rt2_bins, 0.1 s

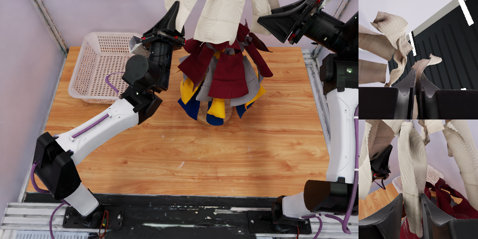R 358 -182 533, 53 83 16, 85 -51 -16, 26. L 397 28 525, 90 -11 43, -23 71 67, 5. Camera -161 -6 962, 50 3 -87, 3 -100 -2

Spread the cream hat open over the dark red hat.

0 128 126 128 127 127 128 255 128 126 127 127 128 128 255
